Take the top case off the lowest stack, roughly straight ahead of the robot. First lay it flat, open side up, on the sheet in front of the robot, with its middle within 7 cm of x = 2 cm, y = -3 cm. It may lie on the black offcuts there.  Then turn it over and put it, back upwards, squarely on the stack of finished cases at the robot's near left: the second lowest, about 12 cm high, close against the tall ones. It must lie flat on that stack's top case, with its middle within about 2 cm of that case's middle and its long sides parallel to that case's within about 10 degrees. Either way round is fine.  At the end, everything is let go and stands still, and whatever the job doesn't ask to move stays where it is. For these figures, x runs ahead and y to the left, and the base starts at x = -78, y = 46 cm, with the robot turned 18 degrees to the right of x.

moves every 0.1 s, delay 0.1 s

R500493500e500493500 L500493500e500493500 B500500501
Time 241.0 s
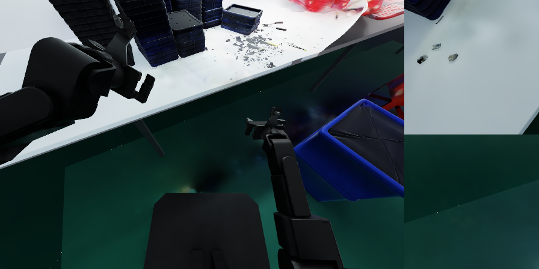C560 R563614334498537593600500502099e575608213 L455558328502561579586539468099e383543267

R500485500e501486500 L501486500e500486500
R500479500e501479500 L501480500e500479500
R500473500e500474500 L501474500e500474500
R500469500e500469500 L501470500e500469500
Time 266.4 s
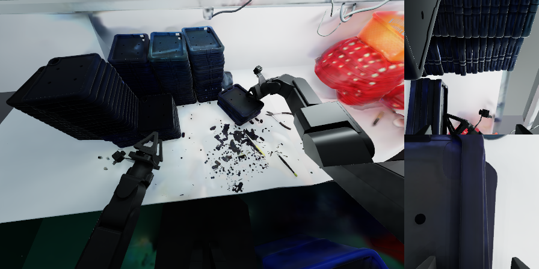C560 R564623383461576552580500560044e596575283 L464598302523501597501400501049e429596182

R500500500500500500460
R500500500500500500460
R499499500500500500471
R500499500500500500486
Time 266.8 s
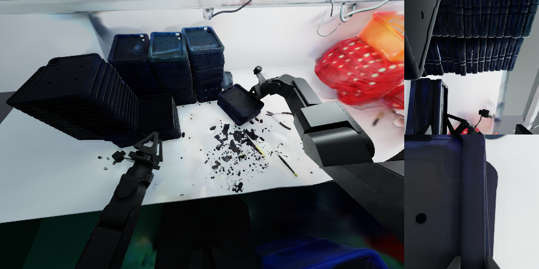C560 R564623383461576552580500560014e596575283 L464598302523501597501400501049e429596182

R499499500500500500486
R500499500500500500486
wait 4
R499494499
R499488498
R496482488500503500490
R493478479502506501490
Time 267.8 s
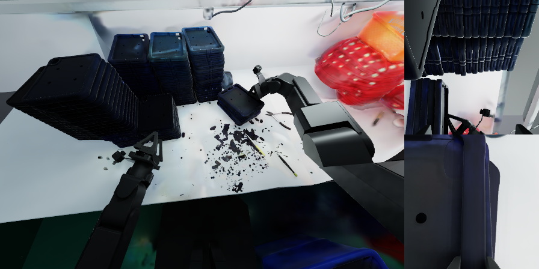C560 R564621381464579550582500558014e596579279 L464598302523501597501400501049e429596182

R485482462504509502490
R481485451504512502490
R474486445505512502490
R473484445505512501490
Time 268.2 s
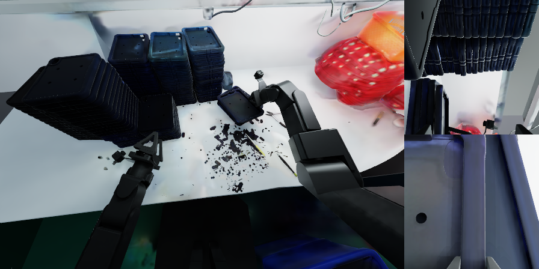C560 R559621362474580555591501542014e593593262 L464598302523501597501400501049e429596182

R476482446506513502490
R479482446506513502490
R480486444504513502490
R480488443503514502490
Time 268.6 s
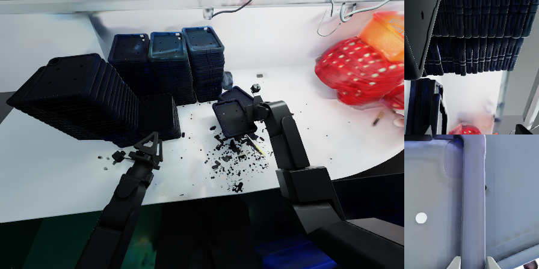C560 R552619340487578561598499522014e582605240 L464598302523501597501400501049e429596182

R479488443503514502490
R477489442503513502490
R477492443502513502490
R478494444502513502490
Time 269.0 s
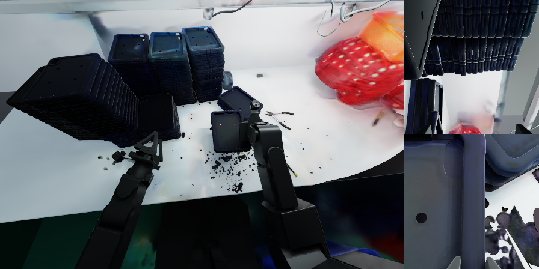C560 R545617318502577563600498499014e569610219 L464598302523501597501400501049e429596182

R480505451501510502490e480496451
R483517457501507502490e493493456
R490530466500504499490
R493541468498504500490
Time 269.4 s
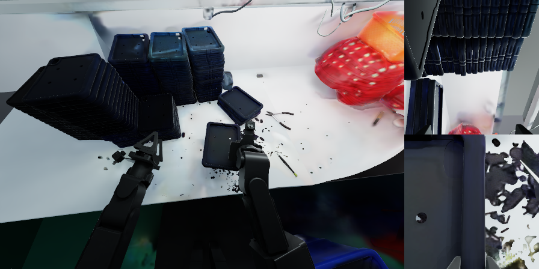C560 R539622302508575566599501486014e560608202 L464598302523501597501400501049e429596182

R494544474497502500490e508493478
R493539480497501500490e512496489
R497528491
R503523493
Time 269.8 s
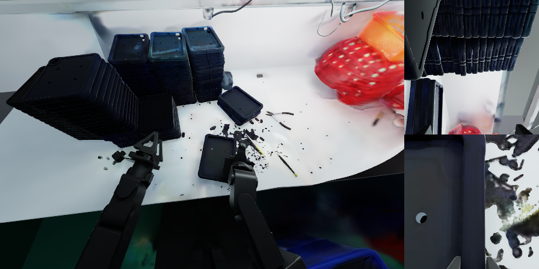C560 R536636295510576564599501483014e561607195 L464598302523501597501400501049e429596182

R502515494
R504511495e515500504
R504506497e515500505
R504502499
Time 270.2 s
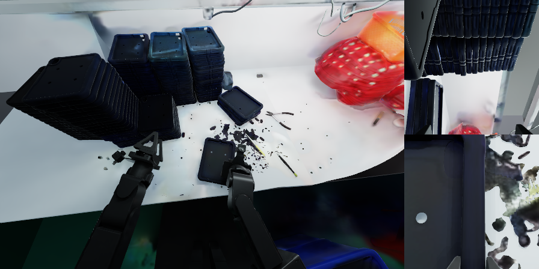C560 R536640294510576564599501483014e563607195 L464598302523501597501400501049e429596182

R504501500
R504501499
R504501500
R504501500
R504501500
R504501499
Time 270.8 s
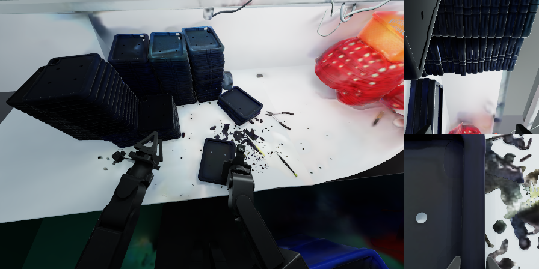C560 R536640294510576564599501484014e565607195 L464598302523501597501400501049e429596182

R503501499
R502501499
R502501499
R502501499
R502501499
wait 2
R501501499499500500526
R501501500499500500526
R500500500500500500522
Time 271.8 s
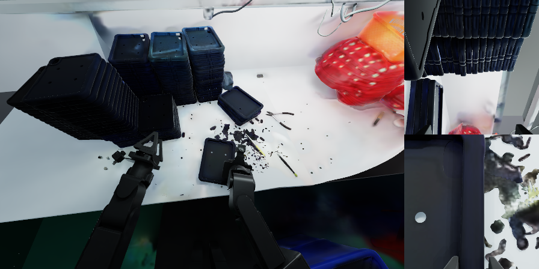C560 R538641294511576563599499483035e565607195 L464598302523501597501400501049e429596182

R496498501500500501505
R495498500
R496498500
R497498500
R497493500
R497488500
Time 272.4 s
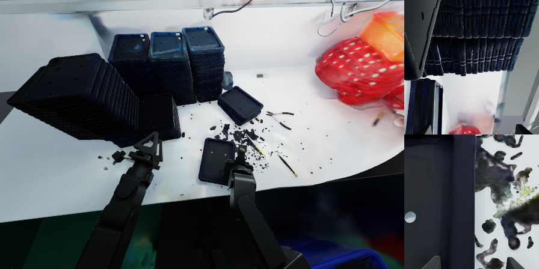C560 R538641293511577563599500483038e566607196 L464598302523501597501400501049e429596182

R499484502
R498480503e506500506
R498484503503500501500e506500505
R498488506504499500500
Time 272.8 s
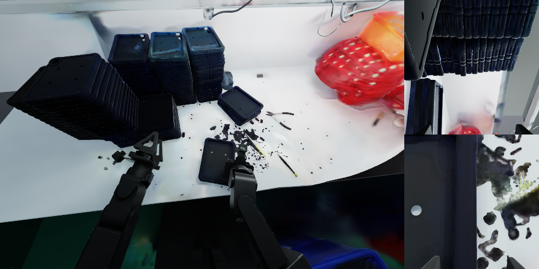C560 R536637293510578561599501483039e566607196 L464598302523501597501400501049e429596182

R503493503
R503494503
R503494503
R503494503
R502494503
R501495502
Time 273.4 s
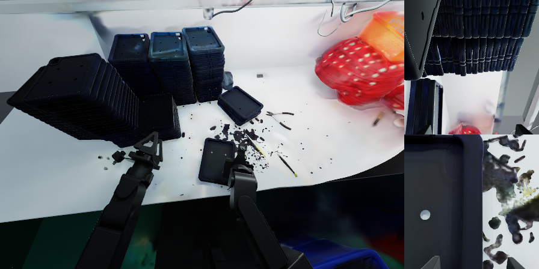C560 R537636293510577562599501483039e567607196 L464598302523501597501400501049e429596182

R500497501
hold
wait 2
R500501500
R500504501
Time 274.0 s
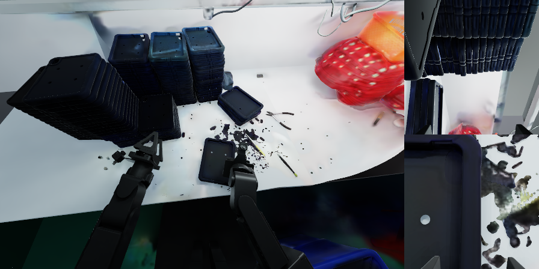C560 R537636294510577563599501483039e567607197 L464598302523501597501400501049e429596182

R499509501
R499514501
R499516499e507500506
R500514498e508500506
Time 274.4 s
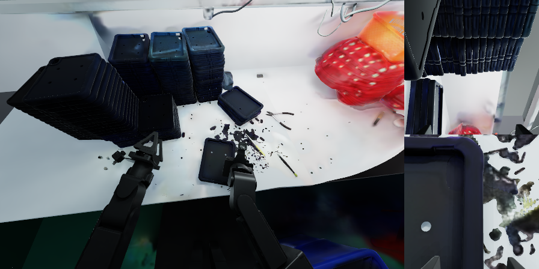C560 R537638294511576564598501482039e567607197 L464598302523501597501400501049e429596182

R499508500
R498507498
R497506498
R498506498
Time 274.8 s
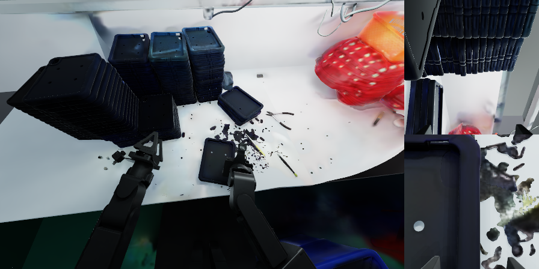C560 R537639295511576564599500483039e569607199 L464598302523501597501400501049e429596182

R498505498
R498505498
R498503499
R498502499
hold
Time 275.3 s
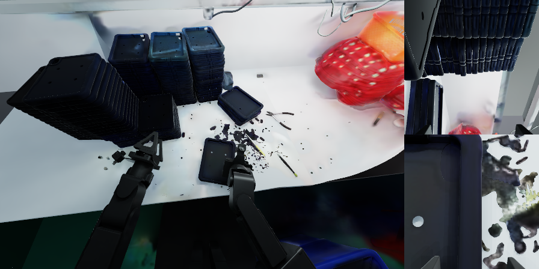C560 R537640294511577563599500483039e569607199 L464598302523501597501400501049e429596182

hold
R500500500500500500461
R500500500500500500461
R500500500500500500476
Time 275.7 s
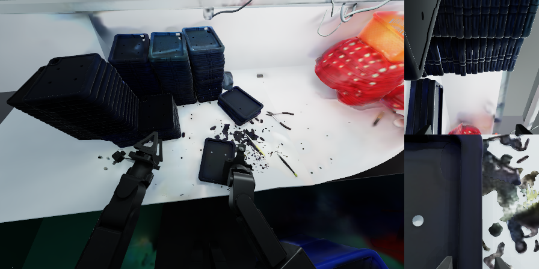C560 R537640294511577563599500483014e569607199 L464598302523501597501400501049e429596182

R500499500500500500486
R500499500500500500486
R500499500500500500486
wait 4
R500496500
R500492501
R499484504 L505500499
R499477507 L510501499
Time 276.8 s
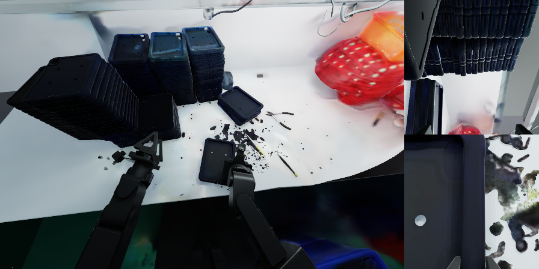C560 R537639294511578561599499483014e568608201 L464598302522501597501400501049e431597182

R497467517503502501490 L522504498500502500500
R494461524504503501490 L533506496500503500500
R489458532504504502490e486507539 L543508495500503499500
R489459535504505502490e485506545 L550508495500504499500
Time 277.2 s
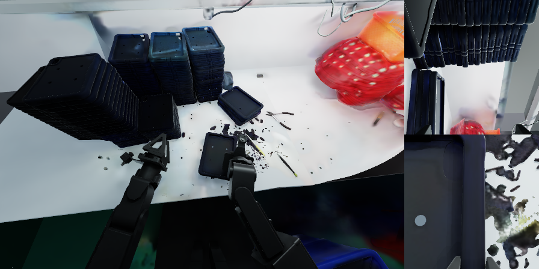C560 R536627302514578560598498479014e564609211 L477601301525500597502400500049e437599182

R489459539504504501490 L553510495499505499500
R487463536502505501490 L552510495499505499500
R488465535502505501490 L546507497500504499500
R492468535501505501490 L541505498500504499500
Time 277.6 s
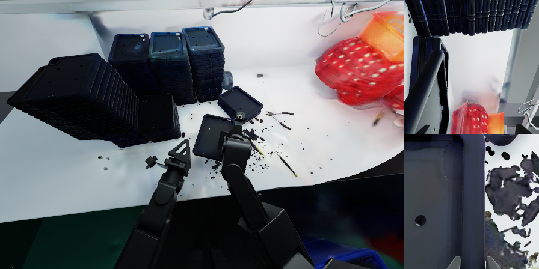C560 R531613316517577561596500473014e557610227 L495605298530502595501400501049e445601183

R495473531501505500490 L529503500
R494476527502504501490 L521502500
R495485517500503501490 L511499502
R498489511 L506497502e493502509
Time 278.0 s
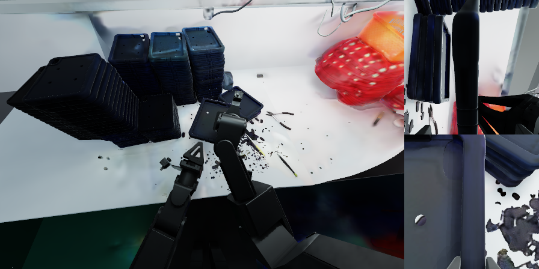C560 R528606325519577561595500470014e551609238 L501606298531502595500400502049e448602184

R500494506 L502497503e491502509
R501496503 L503497502502503500500
R501498500
R501498500
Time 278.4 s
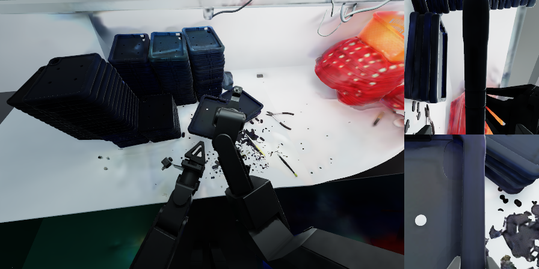C560 R528605326519577561595500469014e550608240 L502606298531501595500400501049e448603185

R501498500
hold
hold
hold
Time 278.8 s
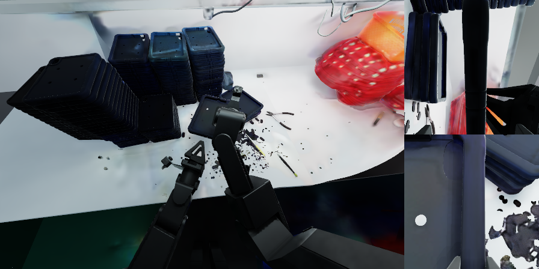C560 R529605326520577561595500469014e550608240 L502606298532501595501400501049e447603187

hold
L502499505
L504499511
L507498520
L510498526
L510497524
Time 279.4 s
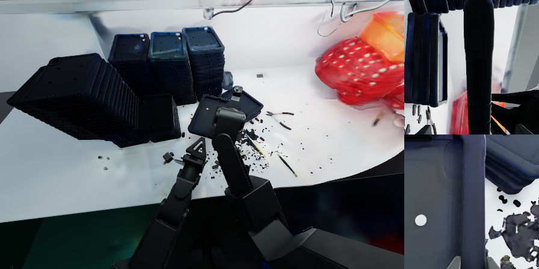C560 R529605326520577561595500469014e550608240 L504605306532500595501400500049e448606193

L508498519e502506524
L504500510e496503516
L504500505
hold
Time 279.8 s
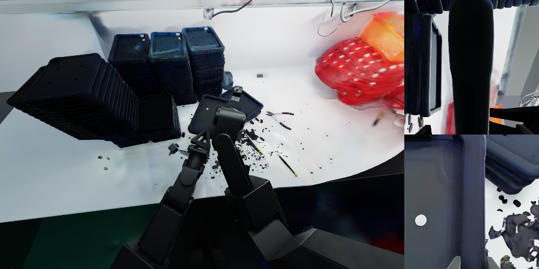C560 R529605326520577561595500469014e550608240 L506605310532500595500400500049e449608199

hold
L500500500499499500460
L500500500499499500460
L501498500500500500465
